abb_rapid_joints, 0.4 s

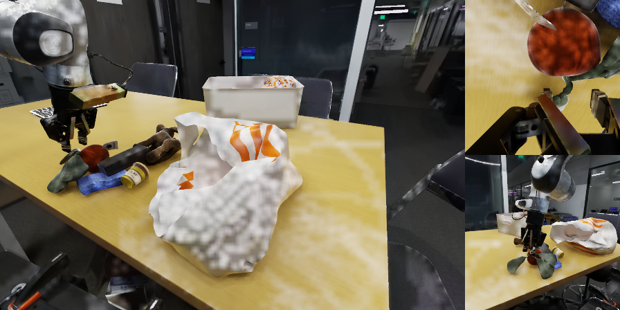R joints 24 5 10 -137 24 146 -83, 409 324 82, -6 25 -97, -99 -14 2, 42. Camera 70 -296 333, 81 37 -46, 41 -91 -1
MoveAbsJ [24.1,5.3,10.5,-137.0,23.6,146.1,-82.7], vmax, fine, tool0;
g_MoveTo 41.8;

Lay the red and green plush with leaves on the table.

MoveAbsJ [25.0,8.1,11.0,-137.1,23.4,150.6,-81.3], vmax, fine, tool0;
g_MoveTo 42.5;
